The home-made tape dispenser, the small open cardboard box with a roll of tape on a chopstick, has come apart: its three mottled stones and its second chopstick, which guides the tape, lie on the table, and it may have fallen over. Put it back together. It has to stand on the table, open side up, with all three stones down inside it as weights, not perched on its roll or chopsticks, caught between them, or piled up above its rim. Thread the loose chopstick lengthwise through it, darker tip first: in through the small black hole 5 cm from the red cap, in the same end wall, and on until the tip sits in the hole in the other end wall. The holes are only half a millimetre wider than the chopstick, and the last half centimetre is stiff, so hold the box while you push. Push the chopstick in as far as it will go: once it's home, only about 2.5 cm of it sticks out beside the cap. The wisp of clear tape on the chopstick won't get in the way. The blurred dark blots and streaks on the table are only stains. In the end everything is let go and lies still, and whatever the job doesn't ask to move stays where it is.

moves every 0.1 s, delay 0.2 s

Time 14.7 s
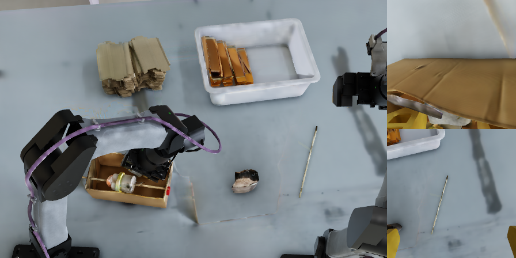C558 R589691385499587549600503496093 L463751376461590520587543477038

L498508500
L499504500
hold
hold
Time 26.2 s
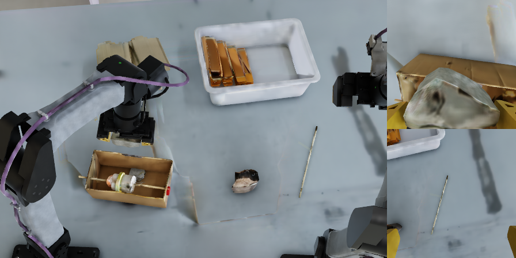C558 R589691385499587549600503496093 L457732383485599508599515501071

L483500482502495508490
L484500484502496507490
L484500485502496507490
L484500485502497507490
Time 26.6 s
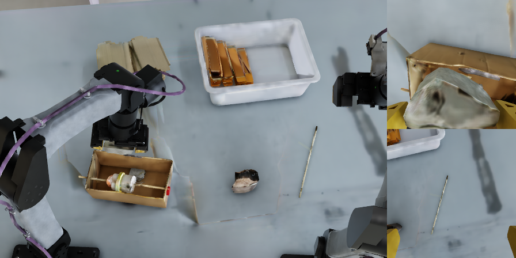C558 R589691385499587549600503496093 L454732379481598507598519505071

L484500485502497507490
L486500485502498507490
L487500488501498506490
L489500490501499505490
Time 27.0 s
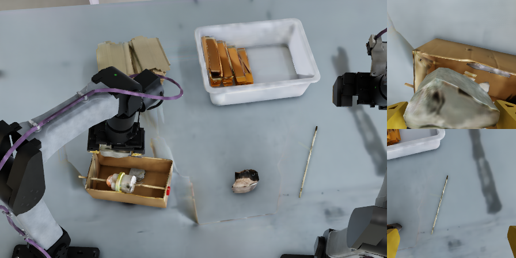C558 R589691385499587549600503496093 L452732377478597508597521508071

L490500491501499505490
L490500491501499505490
L490500492501499505490
L490500492500499505490
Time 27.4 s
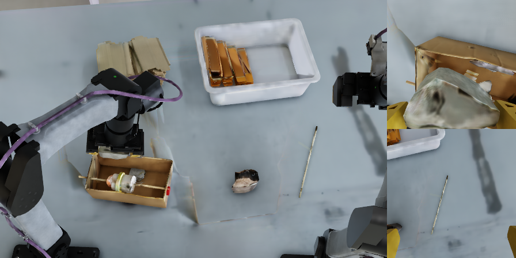C558 R589691385499587549600503496093 L451732376478597508597521509071

L492500493500500504490
L494500496
L497500497
hold
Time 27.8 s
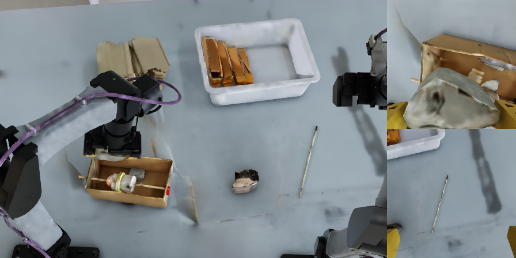C558 R589691385499587549600503496093 L449732374475596508596525509071

hold
hold
hold
L501506501
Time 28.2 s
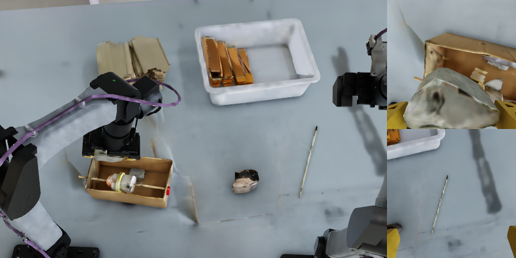C558 R589691385499587549600503496093 L449732374474596509596525509071

L501513501501500499490
L502518502
L504520505503500498490
L507518509504500497490
L508519511504500496490
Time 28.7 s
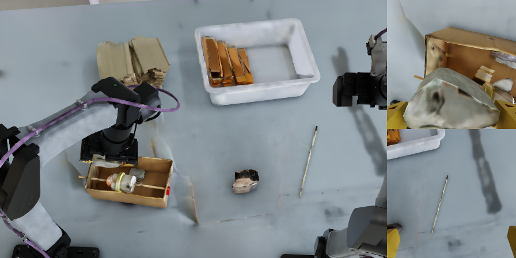C558 R589691385499587549600503496093 L447736372471596505596528509071

L508520511504500496490
L508521511504500497490
L508516510503500497490
L507515510503500497490
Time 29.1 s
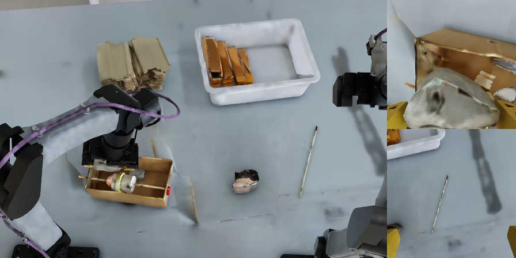C558 R589691385499587549600503496093 L447741372472596507596527509071

L507516509502500498490
L505518507
L505514507
L506514508
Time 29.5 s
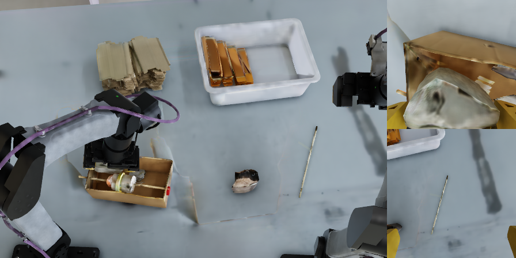C558 R589691385499587549600503496093 L447744372473596508596526509071

L508515508
L508517508
L508518507
L507515507
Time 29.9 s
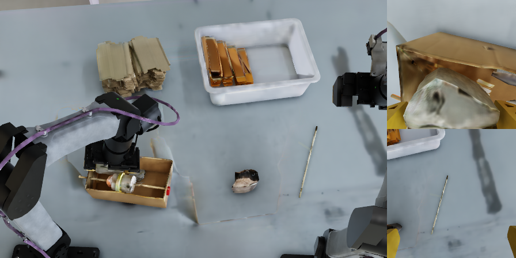C558 R589691385499587549600503496093 L447746372473596508596526509071

L507512507
L507510507
L506509506
L506509506
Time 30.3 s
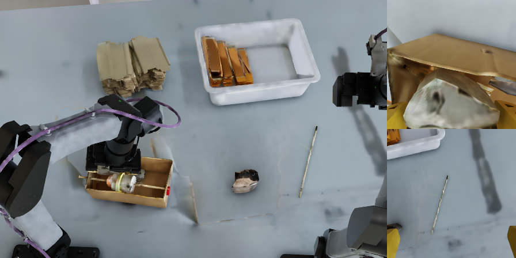C558 R589691385499587549600503496093 L448747373473596508596526509071

L505509506
L505507505
L504504503
L502501502
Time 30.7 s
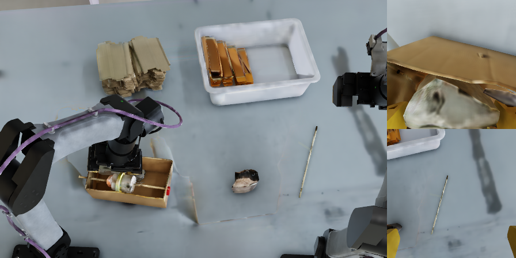C558 R589691385499587549600503496093 L449749374473596508596526509071

hold
hold
hold
L500500499500500500514
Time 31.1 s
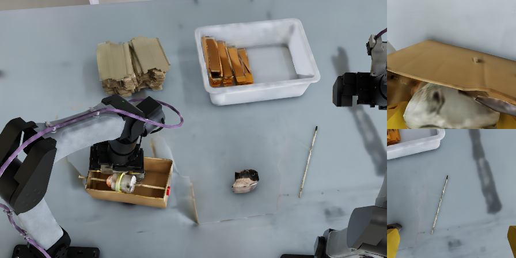C558 R589691385499587549600503496093 L449749374474596509596525509071

L500500499500500500508
L500500499500500500507
hold
hold
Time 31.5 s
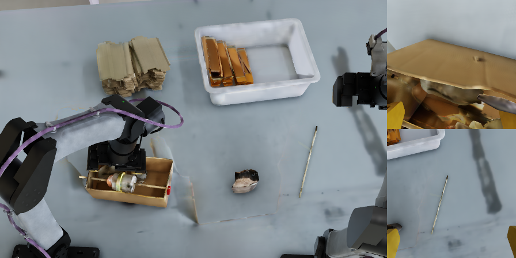C558 R589691385499587549600503496093 L449749374474596509596525509079

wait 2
L499491500
L497481500
L497467500
L498454500
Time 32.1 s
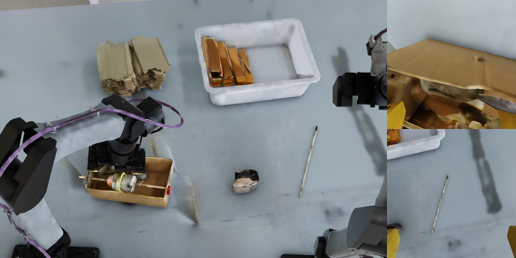C558 R589691385499587549600503496093 L449749374474596509596526509079

L498459500
L495472496
L492485493
L493489495
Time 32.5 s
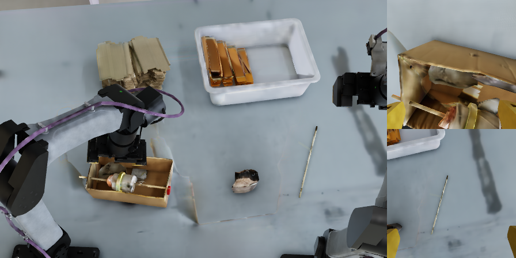C558 R589691385499587549600503496093 L450740375475596510597524510079

L495489497
L496489498
L497490499
L499492501
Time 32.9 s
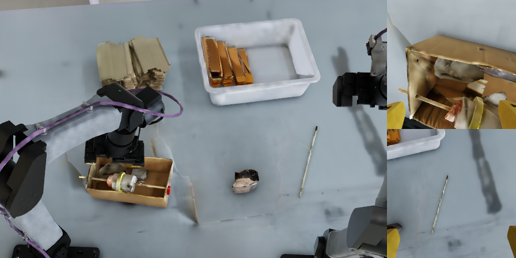C558 R589691385499587549600503496093 L449740374473596508596526509079

L500496501
hold
hold
hold
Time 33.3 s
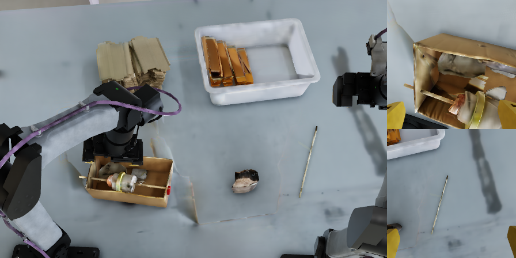C558 R589691385499587549600503496093 L449738374474596509596525510079

L504494501499508500500
L507487501499516499500
L514485501499523499500
L518487499499527499500
L522490497498529499500
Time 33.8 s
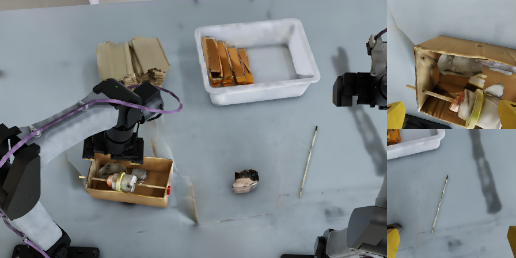C558 R589691385499587549600503496093 L450735375476596511597524500079

L523493498498529499500
L524495499498529499500
L525497499498529499500
L527499499498529500500
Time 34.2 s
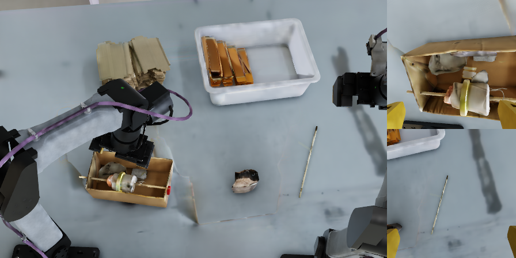C558 R589691385499587549600503496093 L457731375481597516594523473079

L529501500498529499500
L530504501498529499500
L531507502497529499500
L534508503497530499500
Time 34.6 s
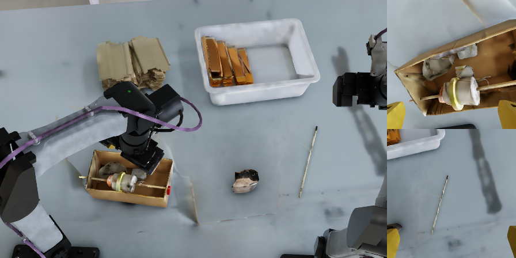C558 R589691385499587549600503496093 L463729374486597520583523448079

L537508504497530498500
L538508504498530497500
L538509503497530496500
L539509502497530496500
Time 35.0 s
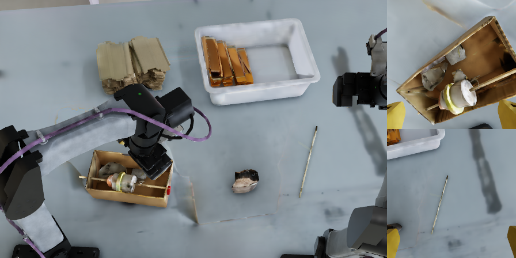C558 R589691385499587549600503496093 L470729374489597521565523427079

L541509501496530496500
L542510501496530496500
L542510500496531496500
L541511500496531496500
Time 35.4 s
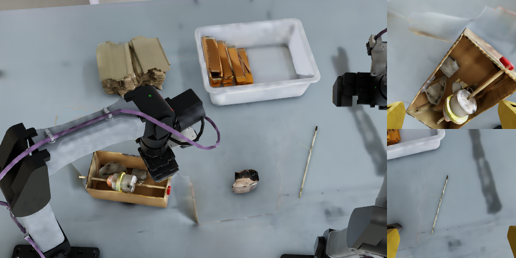C558 R589691385499587549600503496093 L478729374494598521542521412079

L541511499496531496500
L542511499496531496500
L542511499496531497500
L542511498496531497500
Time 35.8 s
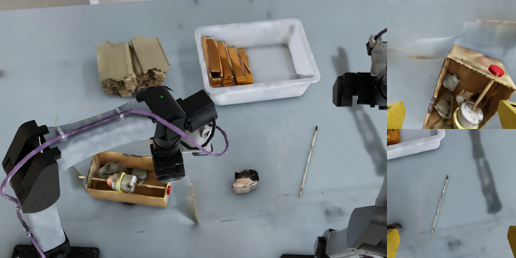C558 R589691385499587549600503496093 L486730374499598519516519403079

L541511498496531497500
L541512497496531497504
L541512497496531497500
L541513496495531497500
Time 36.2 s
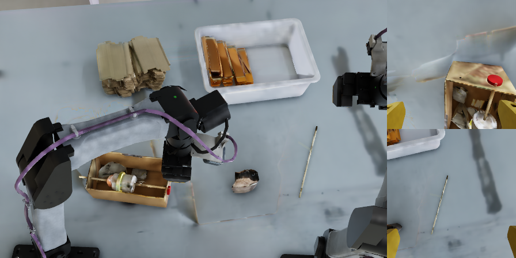C558 R589691385499587549600503496093 L495730374502598517488517402080

L541513495495531497500
L541513495495531497500
L540514494495531498500
L539515493495531499500
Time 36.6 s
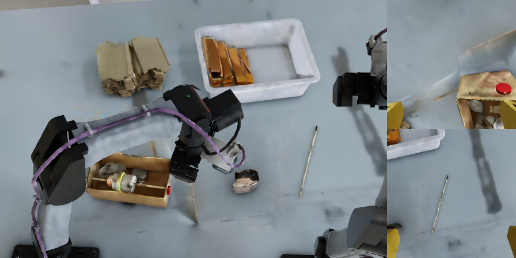C558 R589691385499587549600503496093 L503731374506599514461515409082

L537515492495531499500
L535516491495532500500
L533516490495532501500
L533517489494532502500
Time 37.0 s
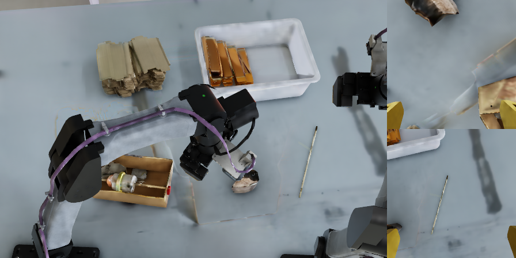C558 R589691385499587549600503496093 L513732375509599512438515423082

L532518488494531502500
L531518488494531503500
L529519487494531503500
L521517487494524503500
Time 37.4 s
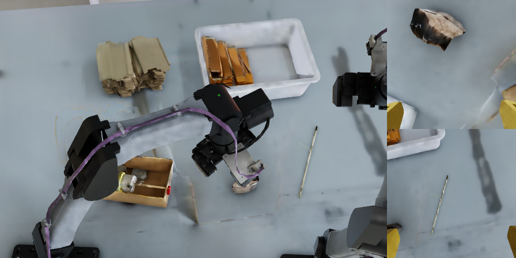C558 R589691385499587549600503496093 L522733374510599510419514444082

L519519486494522503500
L518518487494521503500
L521519487494520503500
L516519487493516503500
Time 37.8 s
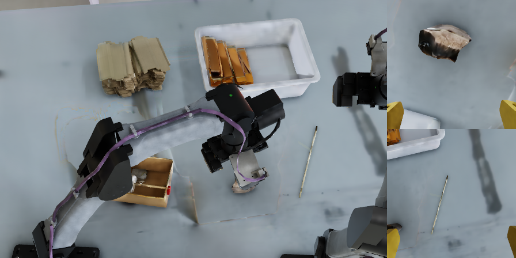C558 R589691385499587549600503496093 L527733374510599508408513462082

L513520486493514503500
L511519486493513503500
L514519487494514502500
L516519487494514502500
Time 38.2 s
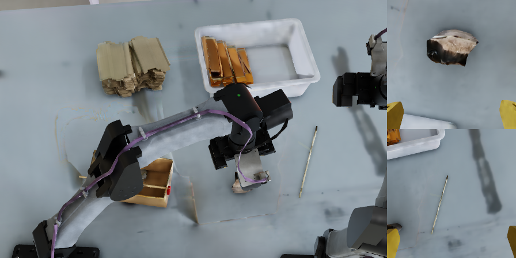C558 R589691385499587549600503496093 L530733373509599507404511474082

L516520487494514502500
L513520487494511502500
L508520486493508503500
L506519487493506502500
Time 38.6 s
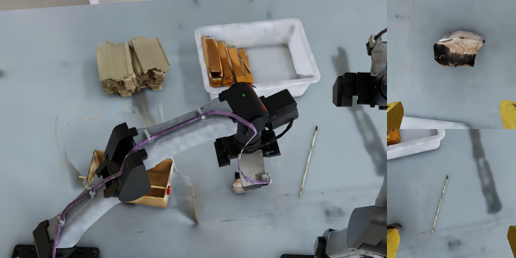C558 R589691385499587549600503496093 L534734373510599507402511484082

L507519487493504502500
L507519488494503502500
L507519488494503501500
L506517490495503501500
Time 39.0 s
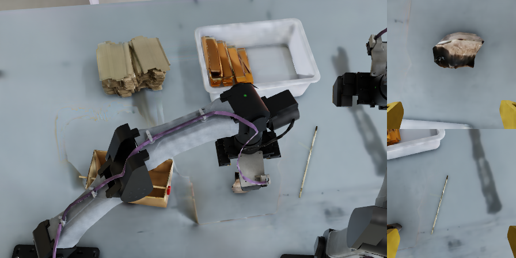C558 R589691385499587549600503496093 L534734372509599505401509486082

L504511493496502500500
L503508497
L502506500
L502504501
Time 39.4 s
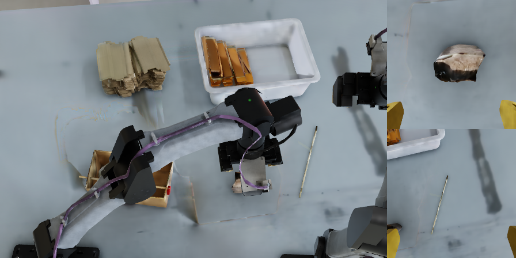C558 R589691385499587549600503496093 L535737369508600500401508488082

L502502502
L501501502
hold
L500499502
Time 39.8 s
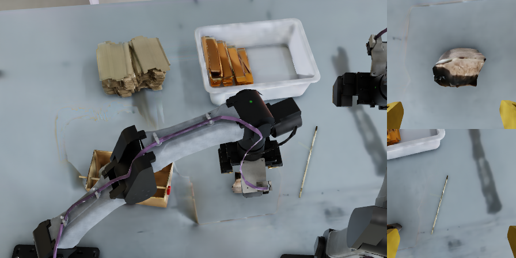C558 R589691385499587549600503496093 L535739369507600500401507488082

L500497501
L500497501
L499497501
L499497501
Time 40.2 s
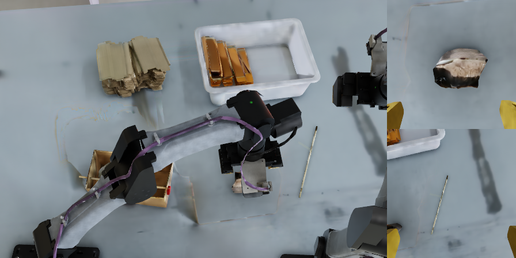C558 R589691385499587549600503496093 L535739369508600500401508488082

L500497501
L500497501
L499509500500499502500
L499518500499499504500
L499525500498499505500
L500523500498499505500
L500524500498499505500
L500521500499498504500
L500518500499498503500
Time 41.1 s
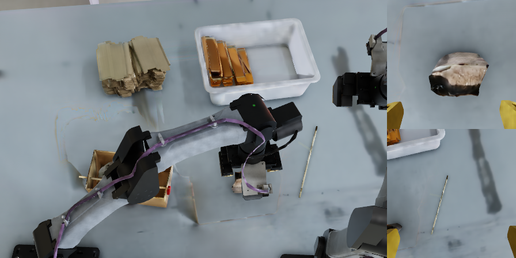C558 R589691385499587549600503496093 L535745369504600498401503488082

L500516500499498503500
L499518499499498504500
L499519499499498504500
L499518499499498504500
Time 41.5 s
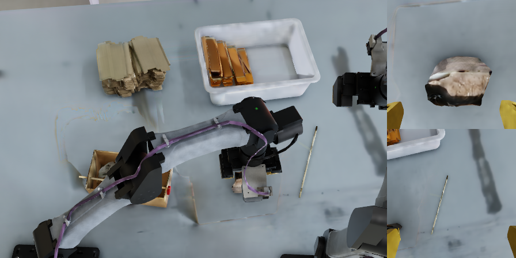C558 R589691385499587549600503496093 L535748369502600497401502488082

L499517499499498503500
L499514499499498503500
L499512499499498503500
L499510499499498503500
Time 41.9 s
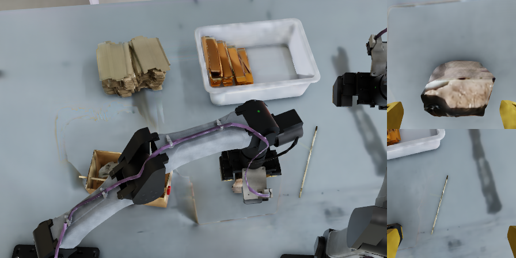C558 R589691385499587549600503496093 L535751369501600497401500488082

L499508499
L500505499
L500503499
L499502499
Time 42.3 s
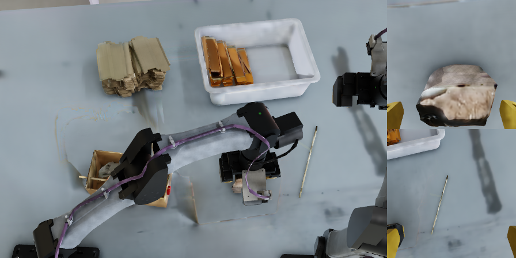C558 R589691385499587549600503496093 L535753369499600496401499488082

L498501499
L498501499
L498500499
L497500498
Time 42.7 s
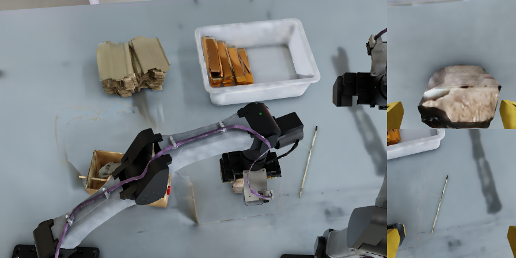C558 R589691385499587549600503496093 L535753369500600496401499487082

L498500498
L498500499
hold
hold
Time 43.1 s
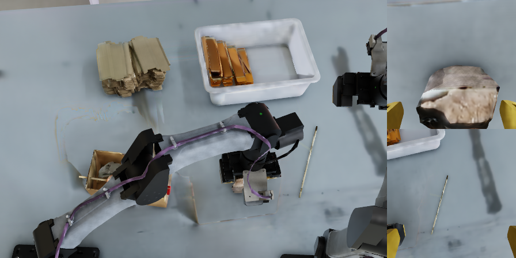C558 R589691385499587549600503496093 L535753369499600496401498486082

hold
L499500500500500500460
L499500500500500500460
L500500500500500500460
L500500500500500500460
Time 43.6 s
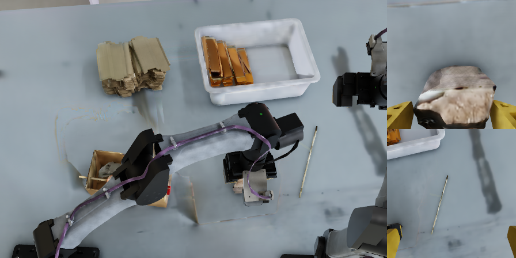C558 R589691385499587549600503496093 L535753369498600496401498486059

L500500500500500500460
L500500500500500500460
hold
hold
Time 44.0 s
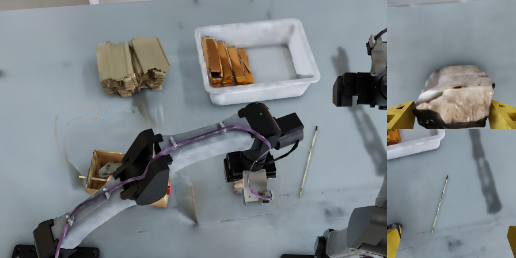C558 R589691385499587549600503496093 L535753369498600496401498486059

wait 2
R495513494497502501483 L496492500500498499490
R490526489493504501483 L493485500501496499490
R487535485491505501491 L490479500501494499490
R487534484492507500482 L490476502502489499490
R490532485494509500482 L490473503502484498490
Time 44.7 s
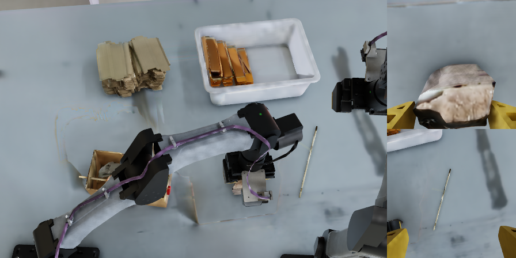C558 R585698382496591541600506496077 L533753368497600495401496484058

R491531486494510500490 L488471503503482498490
R491532486494510500482 L487468504503480498490
R490533486493510499482 L487466505504479497490
R490533486493510499491 L488465506504480496490
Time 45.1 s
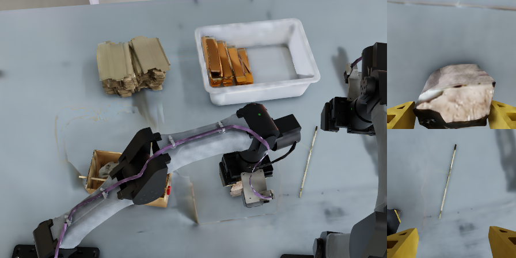C558 R580710377497595531599506490050 L531753368495600494405494471058

R490533486493510499482 L487465506504479496490
R491534485493511499482 L488465507505479496490
R491533485494511499491 L487466508505479496490
R490534485493511500500 L485468509505478497490
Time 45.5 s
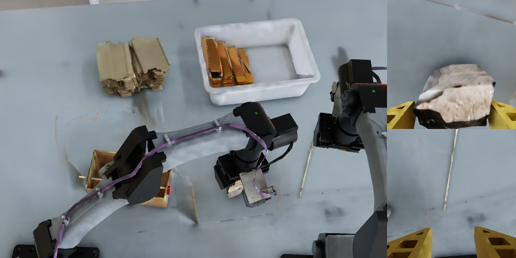C558 R575722371498598520598506484024 L528750367495600495411493454058

R490534485493510500500 L484468509504478497490
R490534486493510500500 L485468510504478496490
R489536485492510500500 L484468510504478496490
R488538484491510500500 L484468509505478496490
